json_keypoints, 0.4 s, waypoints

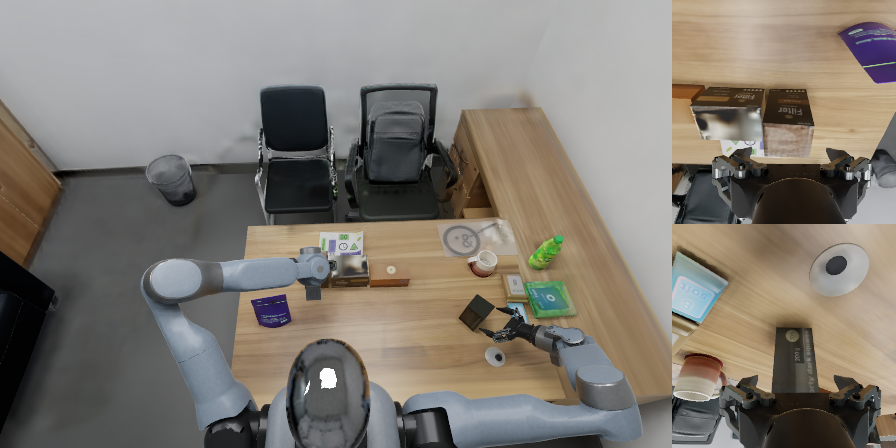R 371 -545 92, 56 52 -64, -68 73 -1, 103. L 525 57 211, 51 2 -86, -4 100 0, 103. Camera -89 -14 1349, 57 0 -82, -1 -100 -1
{"right": {"points": [303.0, -606.8, 169.5, 412.3, -589.4, 92.7, 328.9, -499.7, 92.0]}, "left": {"points": [464.0, 54.5, 314.9, 522.1, 118.6, 211.5, 527.3, -3.9, 211.3]}}

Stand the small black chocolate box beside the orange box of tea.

{"right": {"points": [319.9, -589.5, 154.5, 429.0, -570.4, 79.2, 348.4, -483.1, 78.5]}, "left": {"points": [464.1, 54.6, 314.9, 522.0, 118.9, 211.4, 527.4, -4.2, 211.2]}}
